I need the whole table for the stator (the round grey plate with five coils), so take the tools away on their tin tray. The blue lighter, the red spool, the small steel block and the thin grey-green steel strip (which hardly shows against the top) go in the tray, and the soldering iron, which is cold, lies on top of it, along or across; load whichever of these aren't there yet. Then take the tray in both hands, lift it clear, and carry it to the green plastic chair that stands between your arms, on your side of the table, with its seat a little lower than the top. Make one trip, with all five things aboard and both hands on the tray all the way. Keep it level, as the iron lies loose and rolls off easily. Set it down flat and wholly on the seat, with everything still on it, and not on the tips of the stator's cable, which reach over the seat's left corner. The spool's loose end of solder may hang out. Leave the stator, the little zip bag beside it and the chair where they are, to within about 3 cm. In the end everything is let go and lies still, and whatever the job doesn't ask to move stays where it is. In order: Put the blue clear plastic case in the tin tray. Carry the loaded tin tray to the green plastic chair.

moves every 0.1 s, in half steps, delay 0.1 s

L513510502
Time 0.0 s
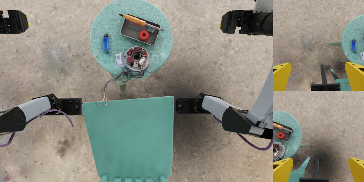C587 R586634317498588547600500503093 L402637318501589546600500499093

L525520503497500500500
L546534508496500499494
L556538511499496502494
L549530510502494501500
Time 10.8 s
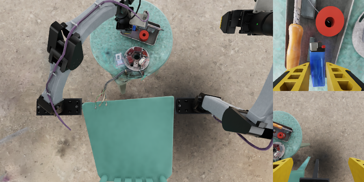C587 R586634317498588547600500503093 L498704340523597499483503402024

L508496481489512495500
L507494483489508492500
L506492485489508492500
L506492482487506494500
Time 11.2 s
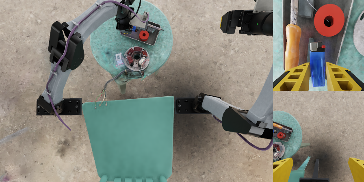C587 R586634317498588547600500503093 L498705340523597498481503402024

L506492482489506495500
L504494483489506495500
L502496487492504497500
L500498493
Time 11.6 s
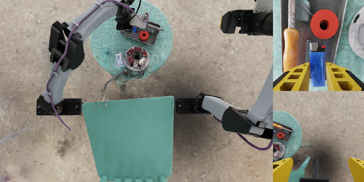C587 R586634317498588547600500503093 L499704338525597494478500402024

hold
hold
hold
hold
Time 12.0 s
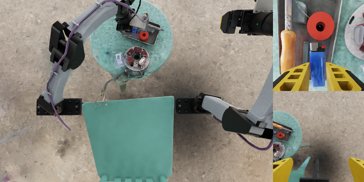C587 R586634317498588547600500503093 L499704337525596492477498403024

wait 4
L498508506
L496512509
L497520508
L500522507
L503522507
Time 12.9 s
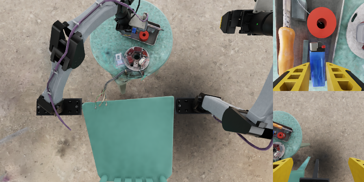C587 R586634317498588547600500503093 L498705338525597492478497402024

L504520505
L502524504
L502530504
L500532503
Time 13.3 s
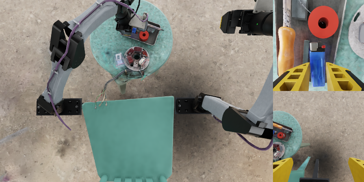C587 R586634317498588547600500503093 L498706338525596492478497402024

L502528504
L500522503
L502518504
L500516503
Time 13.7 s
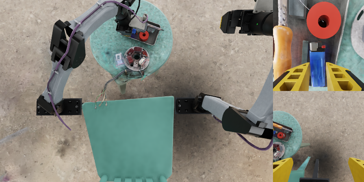C587 R586634317498588547600500503093 L498708338525596492478497402024

L502514501
L502514501
L502510501
L502502504
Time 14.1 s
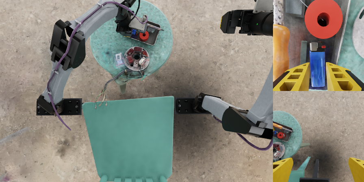C587 R586634317498588547600500503093 L498710338525596492478497402024

hold
hold
hold
hold
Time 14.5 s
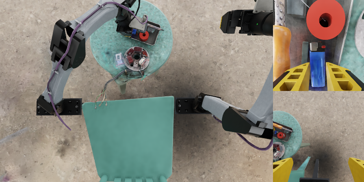C587 R586634317498588547600500503093 L498710338526596493478498402024

hold
L500498500500500500514
L500498500500500500509
hold
L498500496
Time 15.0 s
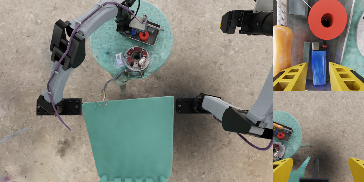C587 R586634317498588547600500503093 L498710339526596493478499402034

L498500496
L498500496
L498500496
L498484496
L498470496
L498450496
L500432497
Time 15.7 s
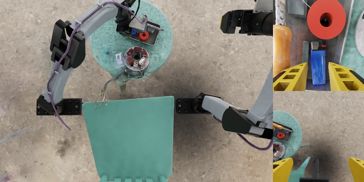C587 R586634317498588547600500503093 L498708338525596492478498402033

L502422501
L501422498
R488512504496502502500 L498438496500496500500
R474524506495504504500 L496454495499494502500
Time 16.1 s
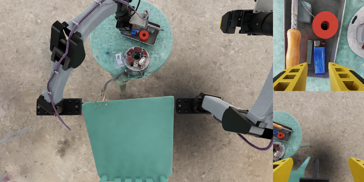C587 R586634317498588547600500503093 L499701339526596493478499402033

R455544512488508506486 L492468497496484502500
R446556518487512508486 L495470504497476500500
R447554523490516507493 L494472508497470500500
R449556527490520507489 L492472511496466499500
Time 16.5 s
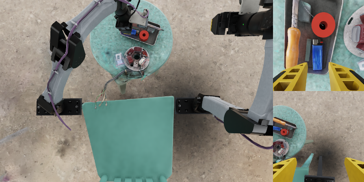C587 R576642317494592538600505503080 L498700338525597492484496401033

R448556529490522507490 L491472513496462499500
R445558529490522507494 L488474516494460501500
R460542525494520505500 L491474513497466500500
R460542525494520505489 L494474513497466500500
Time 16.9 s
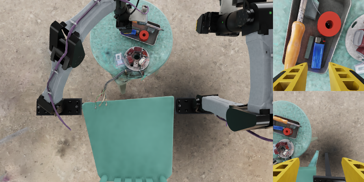C587 R566652320492595531600509497070 L497700339525597492499492400033

R456546528493520507490 L494474513497464500500
R444558527490520507495 L491474516497462500500
R458548522491516506500 L491474516499468502500
R456546520491516506489 L490474517499466502500
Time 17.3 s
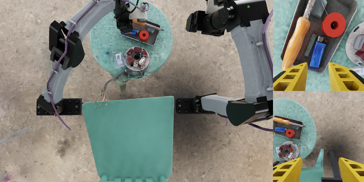C587 R558660323491597525599512490060 L496700340525597492512489401033

R451546521490518507489 L490474517499464502500
R438558522487516508494 L490476517499460502500
R451552517490514507500 L492476519500468500500
R450552516489516509489 L492476519500466500500
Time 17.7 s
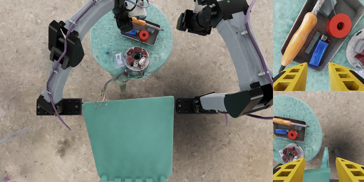C587 R551667325490598519598513484049 L496700341524597493526486404033

R444550517489516512489 L492476519499464502500
R430560519486516512494 L491476520499462502500
R444550514487512511500 L492476519502468501500
R446552513487512511491 L492478519499466502495
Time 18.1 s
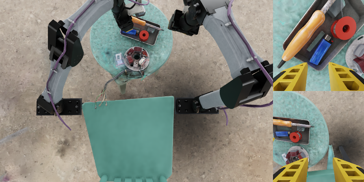C587 R543676328488598513596515477039 L495700342524597493539484409033

R446554513489514512491 L491478520499464502495
R439566513486512512495 L491478520499460502500
R450556509489510509500 L492480519500468503500
R457564506490510507495 L489482519499466502500
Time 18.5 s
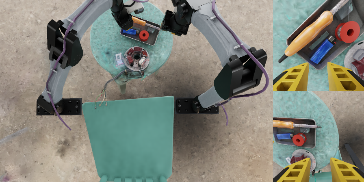C587 R535685331484598509594517472029 L494700343524597494552482417029

R463568503491510509495 L489482519499464502500
R465574505491508509500 L489482519498462503500
R472562502491506506500 L492482519500468503500
R478552504495504504500 L491484520498464503500
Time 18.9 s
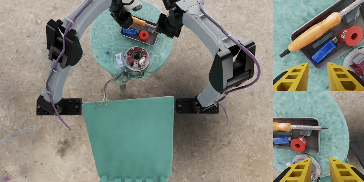C587 R532694331483598506593518468026 L493699344524597495562481424029

R483544500 L489488519498460503500
R488542496 L488490521498460503500
R490534493 L485496521494452505500
R492522494 L484500523494448505500
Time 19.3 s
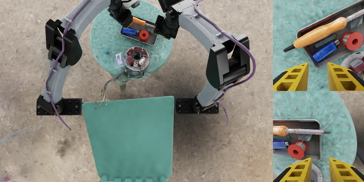C587 R530699332482598506593519467026 L492698345523597496574480436029

R493514493 L484504523491444506500
R494512491 L484508523491444506500
R495514489 L486508520494456505500
R496514488494500501500 L488510516497466505500
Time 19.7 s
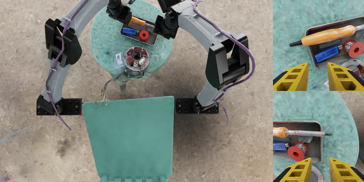C587 R530699333482598507592520467026 L491699347523597496586478455029

R496512488 L492512514499474504500
R499508492 L492516514499478504500
R498502496 L492516514499484504500
R500500500 L494514515502488504500
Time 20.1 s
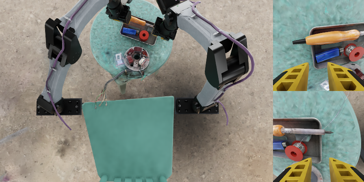C587 R529701331481598505592519467026 L491699348522597496590478462029

L494514515502490504500
L494510515503490502500
L495510514503492502500
L495510514503492502500
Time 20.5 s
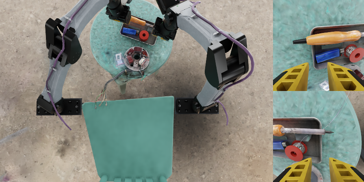C587 R529701331481598505592519467026 L490700348522598496591478464029

L495508514503494502500
L497508510
L500506507
L502502504
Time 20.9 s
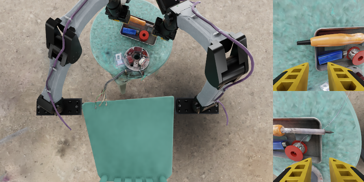C587 R529701331481598505592519467026 L489701349520598497592480467029

hold
hold
hold
hold
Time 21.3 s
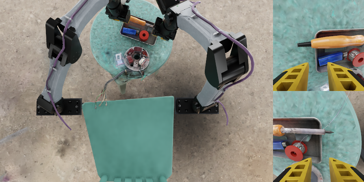C587 R529701331481598505592519467026 L490702349521598498592480467029

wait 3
R494512498 L501512498
R491524496 L501526498
R491524496 L501522498
R493528495 L505518503
R494528498 L507512507
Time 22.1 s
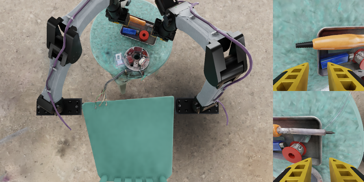C587 R529703331481598504593519467026 L489706348519598496592480467029

R496528499 L508514506
R496528499 L507514505
R496522499 L507508505
R496520499 L505510503
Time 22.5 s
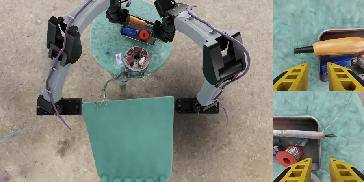C587 R529707331481598504593519467026 L489709349520598497592480467029

R496520499 L505512503
R497522498 L505512503
R497520498 L505510503
R497514498 L503510500
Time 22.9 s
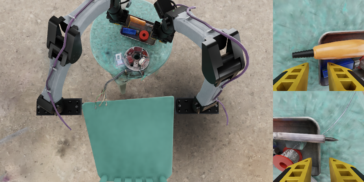C587 R528709331481598504593519467026 L489711349520598498592480467029

R498510499 L503506500
R497506498 L503504500
R498508496 L504500501
R498508496 L504500501
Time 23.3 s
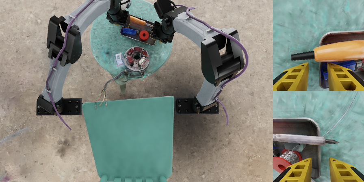C587 R528709331481598505592519467026 L489711349520598498592480467029

R498508496
R498506496
hold
R500500500500500500474 L502500501498498499472
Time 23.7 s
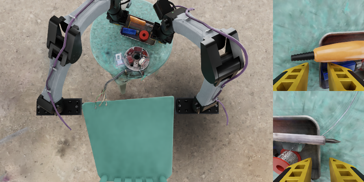C587 R528710330481598505592519467026 L489711349521598498592480467029

R502500501500500500474 L502500501498498499472
R503500500500500500492 L499500502500498500491
R506500499498500499495 L496500502
R504500498498500499495 L496500502
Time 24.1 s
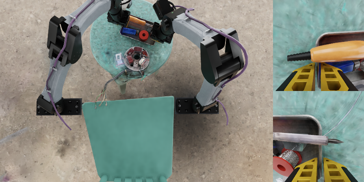C587 R527710331480598505592520467005 L490711349521598498592480466005

R504500498498500499495
R504500498
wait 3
R500490500 L499488502
R500478500 L499478502
R502456501500496500495 L497456500500496500496
R502434504500492500495 L497434498500492500496
R504416508500484500495 L494416491500484500496
R506404512502478501495 L494402488501478498496
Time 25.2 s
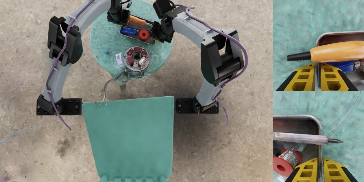C587 R527707331481598503593519469005 L490709348520598497593480468005

R508398516503474502495 L493394483504474498496
R504392518505470506495 L488380482505470496496
R502390511507470507495 L485376472507468497496
R500392500504468508495 L485378460506468499496
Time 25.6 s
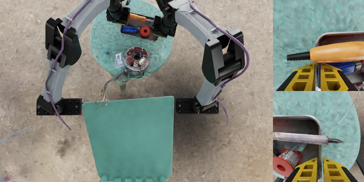C587 R529697334483599501596517479005 L490700347520598499596481479005

R501404474503470507495 L486392436504470498496
R502412455503472507495 L490402421504472498496
R502426438503478507495 L494418412506478495496
R504436432505484506495 L499428416509484494496
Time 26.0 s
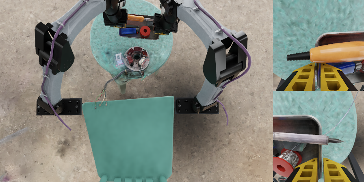C587 R528691329482598496598517493005 L487693336517599499598483493005

R506448423507488507495 L501440412510488493496
R507456421508492506495 L500446414512490494496
R502458421508494506495 L499450416512492494497
R500460421510496507495 L495450421515494493497
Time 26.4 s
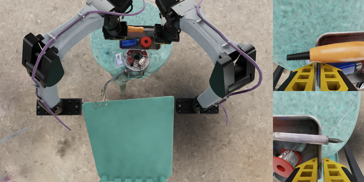C587 R529689315483598494599517498005 L488691320517599498599483499005

R497462432511496508496 L493452431516494494497
R499464428511500508496 L493454431516496494497
R497466424510500507496 L494456429516498494497
R496466419510502507496 L493458424515498493497
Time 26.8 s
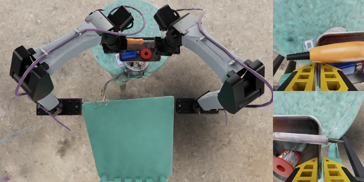C587 R529688302483598494598517500005 L488690306517599499599483500005

R499468446510502507496 L491460450515500493497
R498470444510502507496 L491462450515500493497
R498474437510502507496 L493466441513500495497
R499474418507502507496 L491466423513500495497
